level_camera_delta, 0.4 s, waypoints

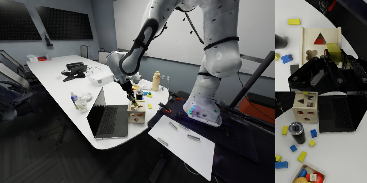R -18 410 515, 38 92 -2, 0 -2 -100, 29. Camera 628, 1 54 84, 100 -2 0

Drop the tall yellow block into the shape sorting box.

R495503495499500500472
